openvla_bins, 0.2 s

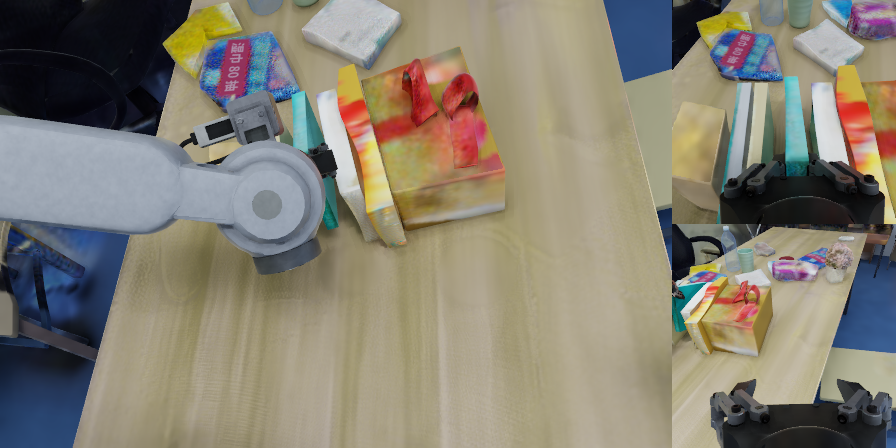R 356 44 398, -10 -38 92, 92 -39 -6, 90. L -38 -87 724, 7 -23 97, 95 -29 -14, 18. Camera 710, -26 -46 -85

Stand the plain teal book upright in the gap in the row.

128 128 128 128 128 128 255 129 131 128 128 128 128 0
